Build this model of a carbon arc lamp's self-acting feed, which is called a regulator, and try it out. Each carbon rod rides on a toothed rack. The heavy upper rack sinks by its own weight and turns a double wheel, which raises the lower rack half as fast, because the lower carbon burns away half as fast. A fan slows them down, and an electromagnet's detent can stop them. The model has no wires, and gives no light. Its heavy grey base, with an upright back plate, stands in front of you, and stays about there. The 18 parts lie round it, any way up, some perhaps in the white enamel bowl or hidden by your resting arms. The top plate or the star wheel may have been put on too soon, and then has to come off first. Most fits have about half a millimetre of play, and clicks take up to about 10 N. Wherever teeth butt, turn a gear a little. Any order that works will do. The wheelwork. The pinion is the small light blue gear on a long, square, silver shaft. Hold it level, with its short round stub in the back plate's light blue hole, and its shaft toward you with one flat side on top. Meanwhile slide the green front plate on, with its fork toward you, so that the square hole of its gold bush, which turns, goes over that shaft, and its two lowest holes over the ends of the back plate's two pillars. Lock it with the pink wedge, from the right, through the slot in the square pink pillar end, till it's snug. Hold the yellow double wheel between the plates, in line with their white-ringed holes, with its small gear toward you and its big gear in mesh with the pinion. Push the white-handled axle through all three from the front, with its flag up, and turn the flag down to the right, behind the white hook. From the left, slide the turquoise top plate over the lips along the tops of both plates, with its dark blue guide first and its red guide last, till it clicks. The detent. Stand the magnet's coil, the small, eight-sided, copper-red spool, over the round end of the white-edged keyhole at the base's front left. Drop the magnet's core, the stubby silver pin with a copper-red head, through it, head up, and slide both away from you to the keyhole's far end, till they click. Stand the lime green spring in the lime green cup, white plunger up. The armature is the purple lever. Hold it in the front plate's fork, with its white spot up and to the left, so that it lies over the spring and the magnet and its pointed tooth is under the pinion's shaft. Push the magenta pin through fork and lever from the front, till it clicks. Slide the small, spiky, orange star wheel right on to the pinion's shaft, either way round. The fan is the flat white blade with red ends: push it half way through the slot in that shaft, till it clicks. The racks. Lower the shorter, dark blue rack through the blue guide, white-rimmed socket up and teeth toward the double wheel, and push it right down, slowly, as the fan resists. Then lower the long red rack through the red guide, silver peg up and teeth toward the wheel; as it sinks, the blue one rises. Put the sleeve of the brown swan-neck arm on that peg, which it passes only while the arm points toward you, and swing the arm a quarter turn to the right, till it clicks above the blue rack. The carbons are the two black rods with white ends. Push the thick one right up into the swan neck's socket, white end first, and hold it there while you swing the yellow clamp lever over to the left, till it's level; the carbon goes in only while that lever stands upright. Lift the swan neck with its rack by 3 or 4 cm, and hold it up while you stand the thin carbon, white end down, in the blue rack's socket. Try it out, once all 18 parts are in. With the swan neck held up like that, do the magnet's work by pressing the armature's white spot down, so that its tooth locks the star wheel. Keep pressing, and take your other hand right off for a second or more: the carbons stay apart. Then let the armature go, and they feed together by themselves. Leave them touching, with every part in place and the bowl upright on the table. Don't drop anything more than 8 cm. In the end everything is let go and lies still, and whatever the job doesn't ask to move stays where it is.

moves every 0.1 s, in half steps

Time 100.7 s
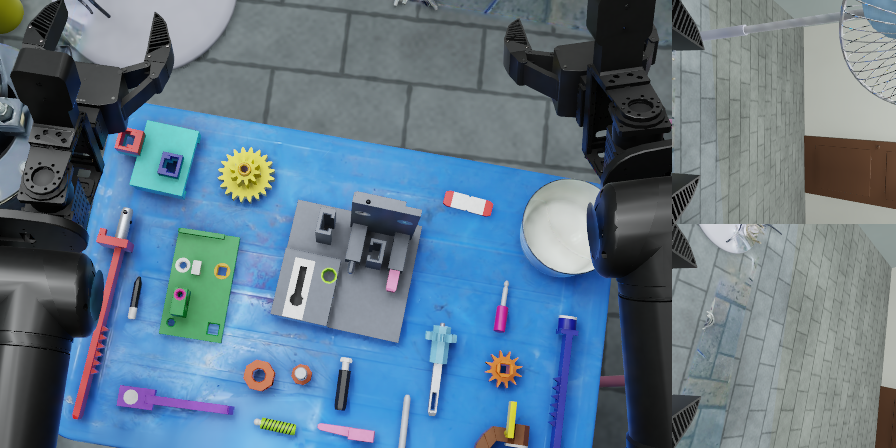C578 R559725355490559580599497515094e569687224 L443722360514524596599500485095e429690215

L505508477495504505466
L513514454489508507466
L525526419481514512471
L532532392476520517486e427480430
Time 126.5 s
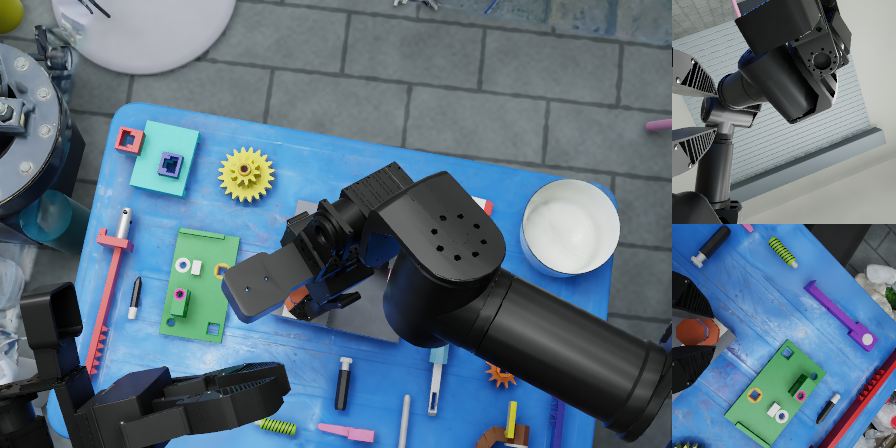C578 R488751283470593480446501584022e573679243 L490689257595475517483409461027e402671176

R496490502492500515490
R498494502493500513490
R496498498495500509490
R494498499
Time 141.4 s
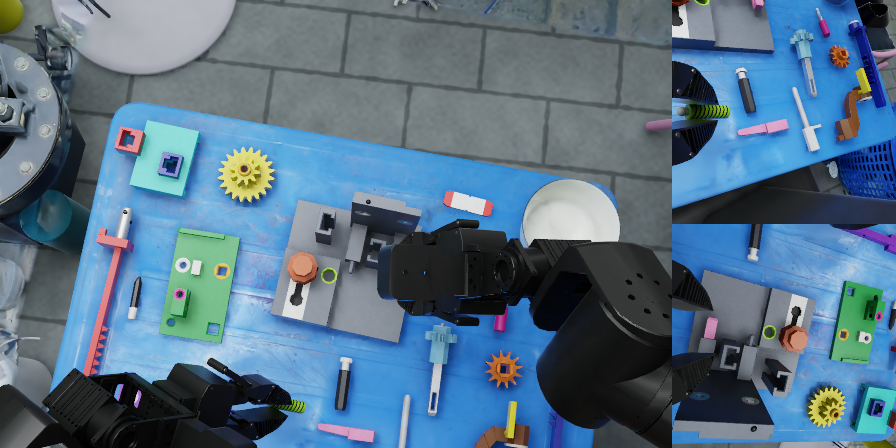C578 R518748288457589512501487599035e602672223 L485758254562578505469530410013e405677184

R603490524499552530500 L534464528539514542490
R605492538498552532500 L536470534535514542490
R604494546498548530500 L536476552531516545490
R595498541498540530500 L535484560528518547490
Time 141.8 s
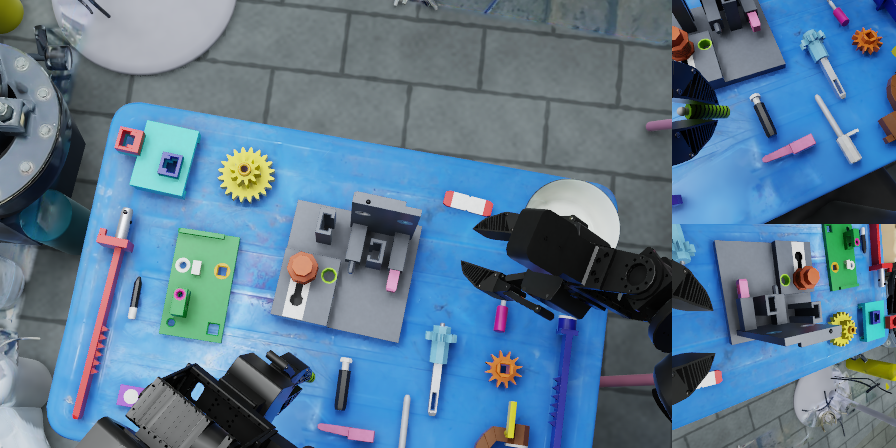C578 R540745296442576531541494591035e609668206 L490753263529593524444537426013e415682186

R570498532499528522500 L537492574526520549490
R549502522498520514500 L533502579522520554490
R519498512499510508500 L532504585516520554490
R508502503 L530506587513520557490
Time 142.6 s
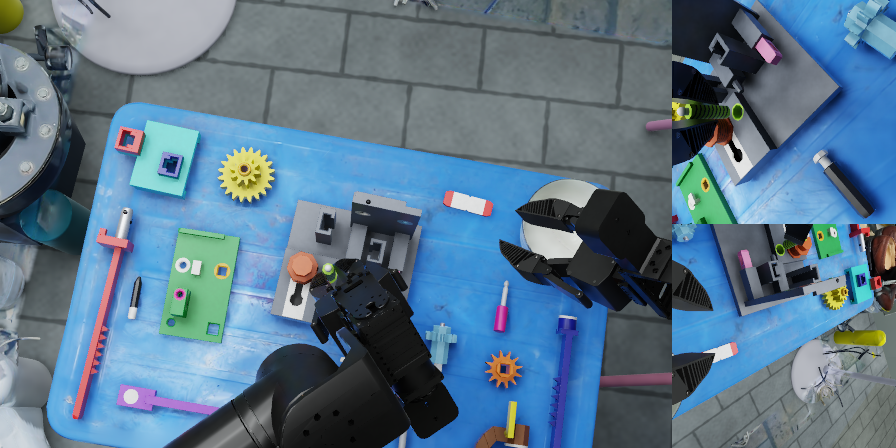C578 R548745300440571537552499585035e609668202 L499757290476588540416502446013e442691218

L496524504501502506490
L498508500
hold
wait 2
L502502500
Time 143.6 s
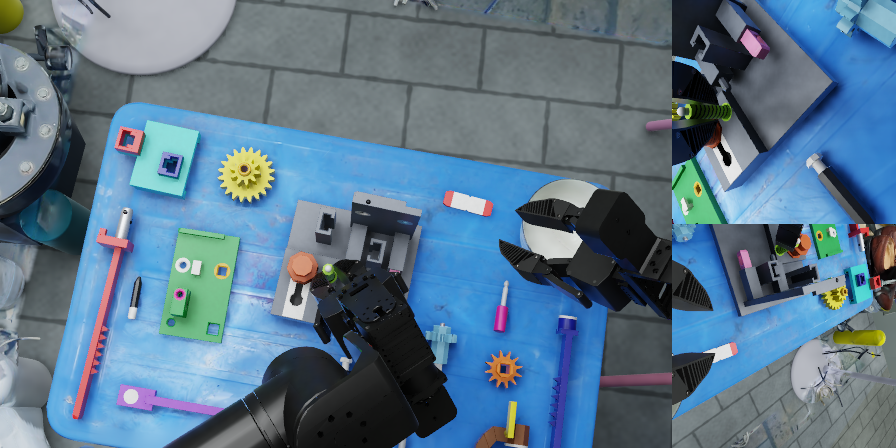C578 R548745300440571537552500585035e609668202 L499760291474587542415500447013e443690220

L500516498e490496521
L500512500
L500506500
hold
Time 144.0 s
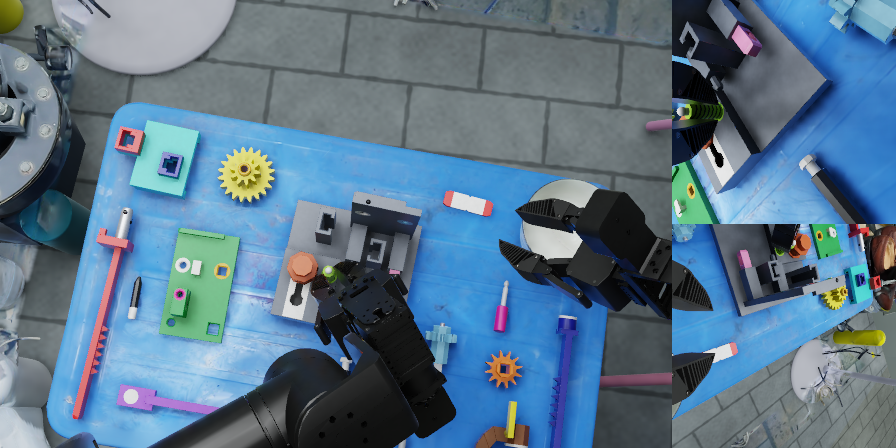C578 R548745300440571537552500585035e609668202 L499763290474587541415500447013e442690223

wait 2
L500502500500500498514
L500502500500500498514
L498500500500500500511
L498500500500500500505
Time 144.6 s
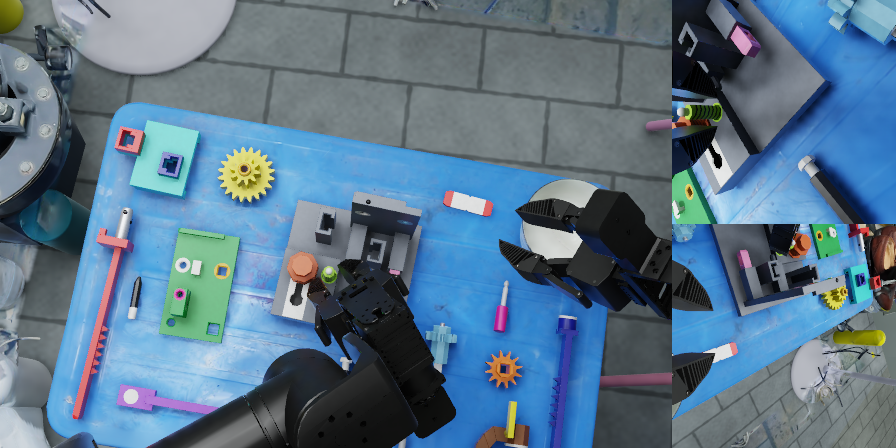C578 R548745300440571537552500585035e609668202 L499763290475587541415501447024e442690223

hold
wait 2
L505482491
L510466483
L488456479488514499500
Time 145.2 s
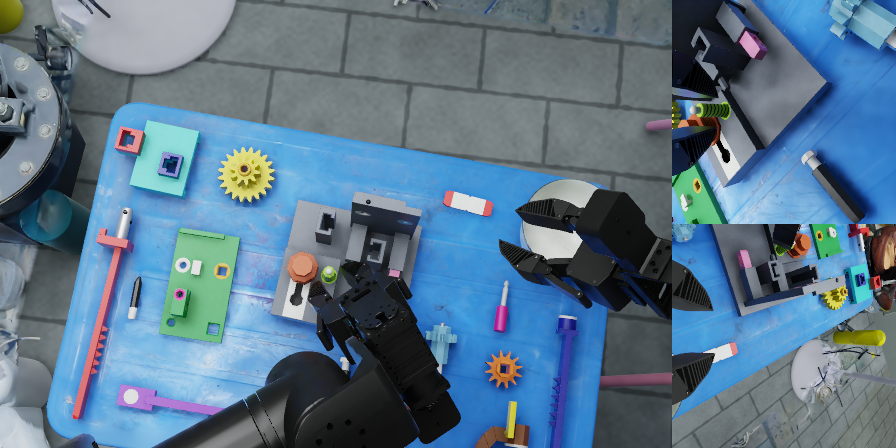C578 R548745300440571537552500585035e609668202 L500759287475589539414499448025e439689223

L455456479476528499500
L406474509469542496540
L384496522463552492540e359446573
L359502535463554494540e367426582
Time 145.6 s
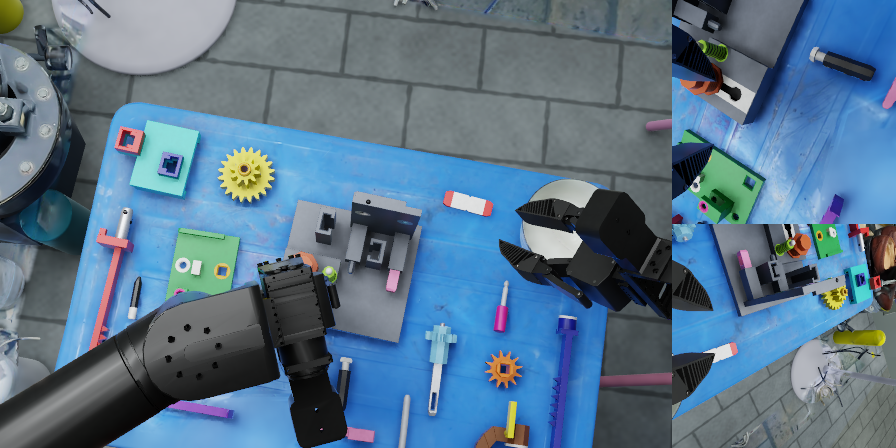C578 R548745300440571537552500585035e609668202 L482757285490598519402494481059e417683232

L363502534465558492540
L381522530471548491530
L397540528477536493519
L443546511486520498507
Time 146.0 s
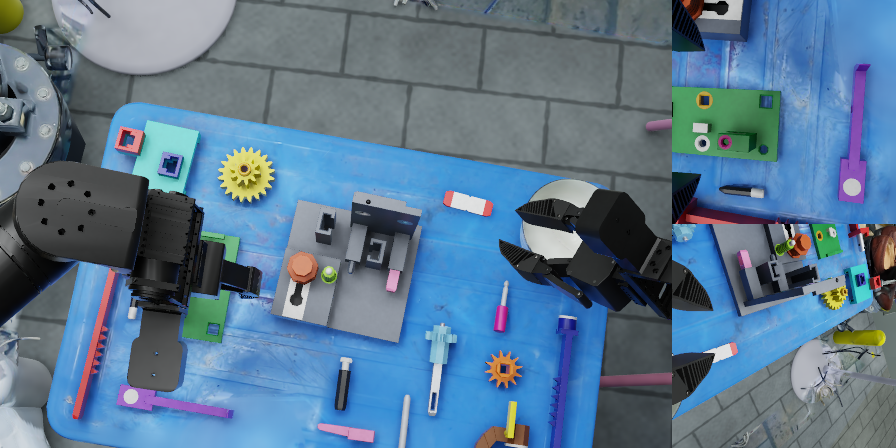C578 R548745300440571537552500585035e609668202 L463761288502600501401502514094e404671244

L473542509496504502500
L502526498
L500508498
hold
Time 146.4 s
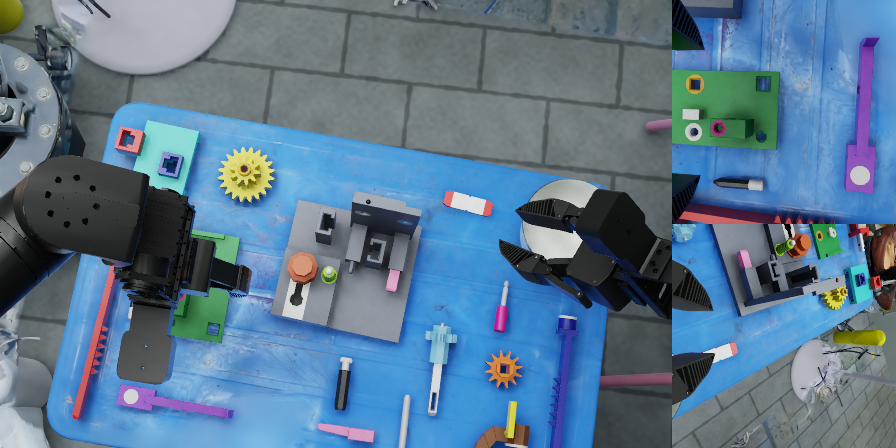C578 R548745300440571537552500585035e609668202 L459766290501600500401501515095e405671246

hold
L502516500
L504528500
L504520498
L502516500
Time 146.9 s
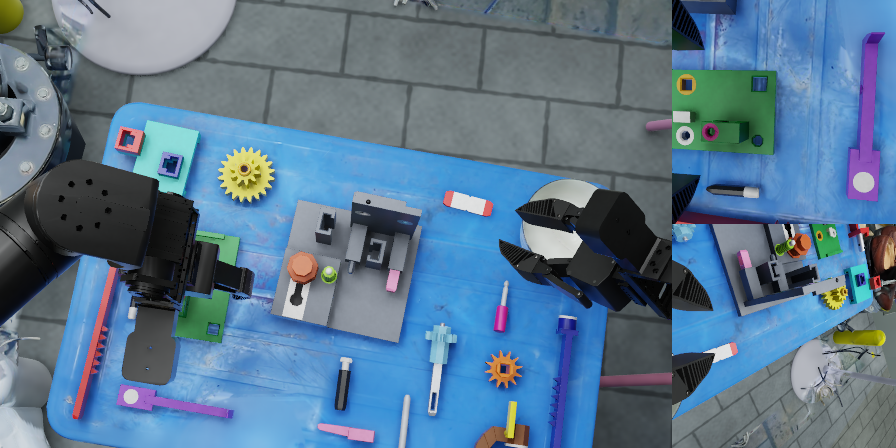C578 R548745300440571537552500585035e609668202 L459770289501600500401501516095e407672246

L502520502
L502520500
L500514500
L500512502
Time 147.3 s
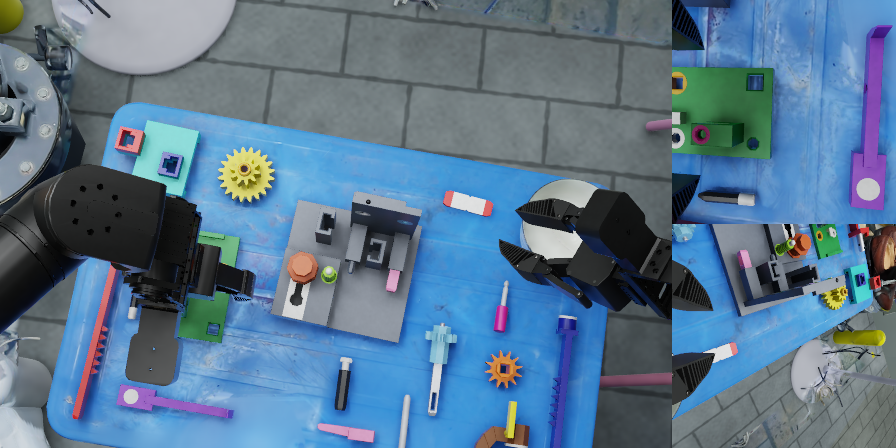C578 R548745300440571537552500585035e609668202 L459774289501600500401501516095e409672246

L500514502
L502516502
L500510500
L500504500500500500460
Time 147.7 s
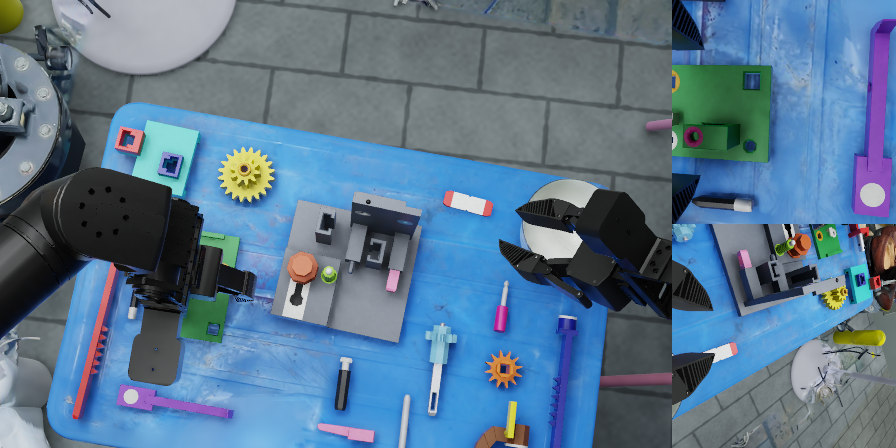C578 R548745300440571537552500585035e609668202 L460776289501600499401501516095e410673247

L500502502500500500460
L500502502500500502460
L500502500500500502460
L500502500500500500460
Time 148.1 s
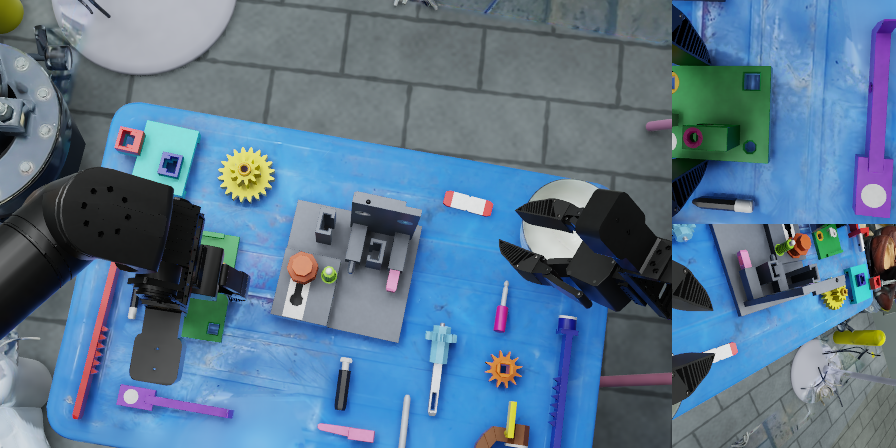C578 R548745300440571537552500585035e609668202 L460776290501600500401501516075e410673247

L500502500500500500460
hold
hold
R484484500496500504500 L498480500
R468470498493500511500 L500458500
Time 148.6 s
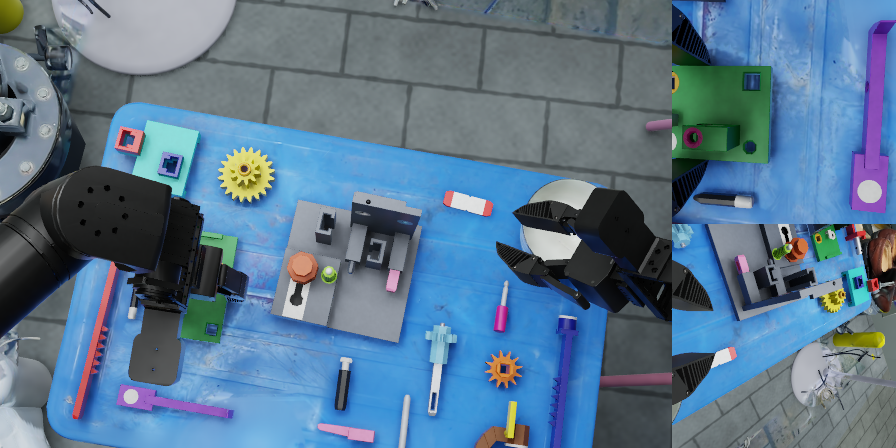C578 R546744299438570535552503585035e609668202 L459774289500600499401500515075e408672245

R440442501488498519500 L525434507517496490490
R424426503483498524500 L548420511532492482490
R414412506483496528500 L567420504541490473490
R412410504481496528500 L581422507549488468490
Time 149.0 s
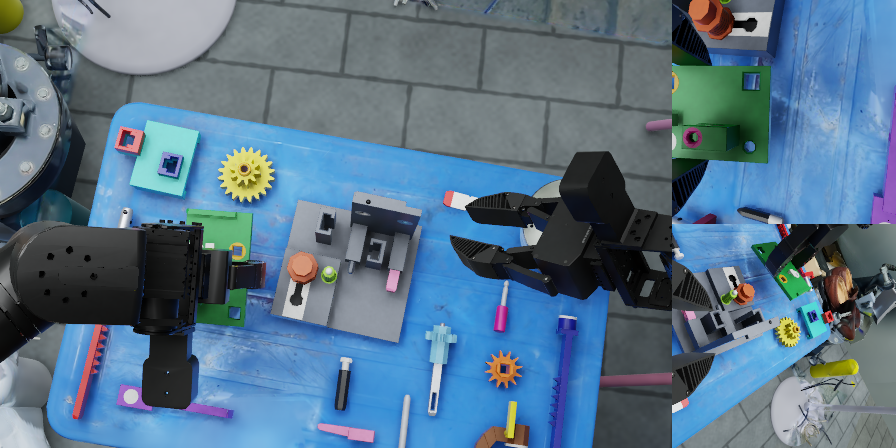C578 R532731298427563526549522584035e607670205 L467761293510597521401508510075e399671237

R414412506481496526500 L585424500550488466490
R412410506481496526500 L586424498550488462490
R418430506484496520500 L584424498548488462490
R422448507488496516500 L582426496546488462490
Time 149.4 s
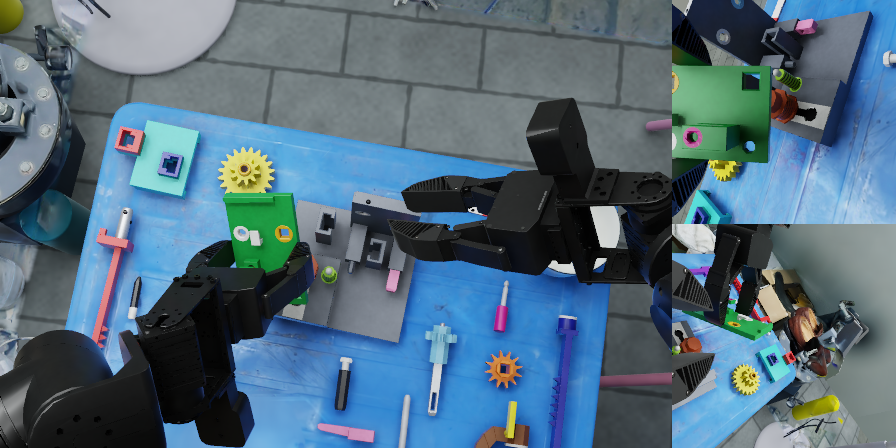C578 R513714298415551515540544580035e599676214 L485742297530573562405532508075e395674219

R440480507493498509500 L576434495540492465490
R461504507 L566446492535494468490
R482510502 L546462497524494477490
R494502501 L529482493513496486490
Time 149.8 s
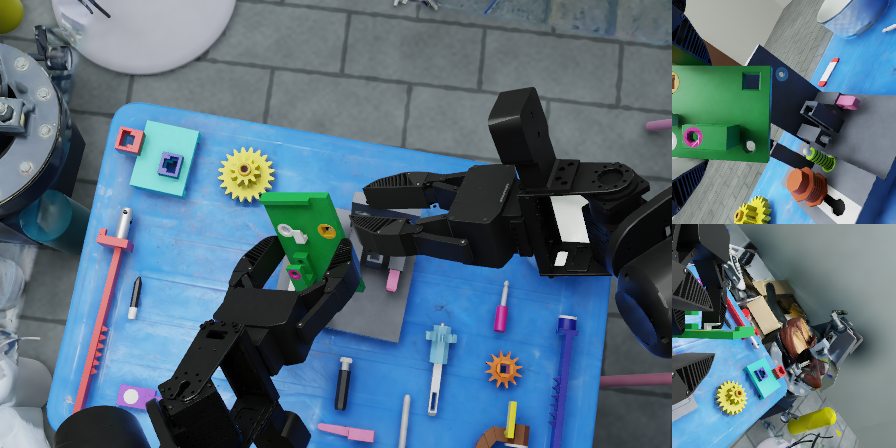C578 R505714298413548513538547579035e594679218 L497732297539550578413547513075e400678210

L514488500507498493490
L506498499
hold
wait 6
R486510504
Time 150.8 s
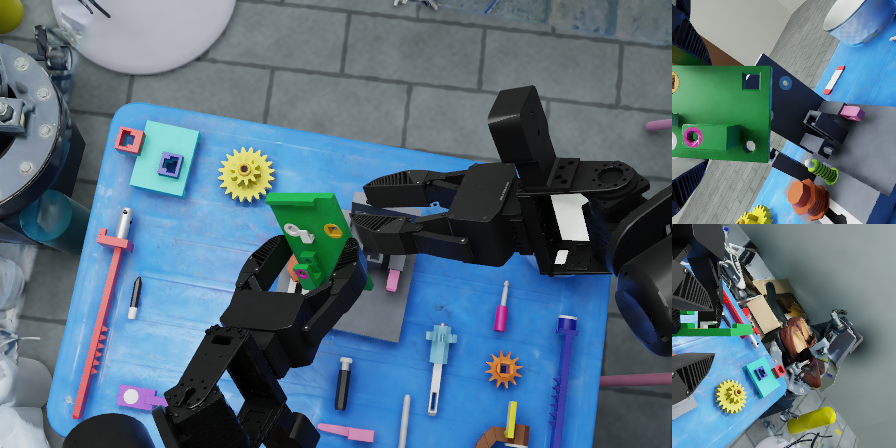C578 R505714299414549513539547579035e594679218 L498731297539548579414548513075e401679209

R472518505498498502500
R474510501
R480508502
R478508505
